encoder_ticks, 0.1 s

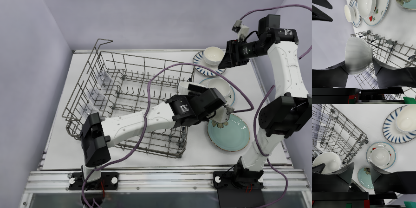R joints -6 111 119 -71 -39 -19, 425 -250 258, 41 59 -69, 48 -79 -39, 51. L joints -69 109 102 -40 -33 53, 280 -104 241, 71 -35 -61, -60 15 -78, 65. Camera -111 44 856, 50 0 -87, -1 -100 0
1977,3305,3404,1239,1601,1833,51,1261,3293,3212,1595,1676,2648,65

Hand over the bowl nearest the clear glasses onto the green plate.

2017,3308,3475,1126,1613,1905,52,1236,3325,3218,1694,1556,2725,40
